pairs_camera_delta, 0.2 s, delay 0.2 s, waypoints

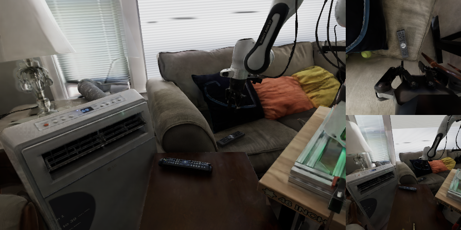R 318 -33 1019, -2 90 44, 37 41 -83, 55. Camera 524, -6 -90 -44

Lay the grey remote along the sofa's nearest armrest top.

position x=+5 y=+29 z=+26 rotation rx=-0.2 ry=-0.4 rz=-1.1 grip=+5
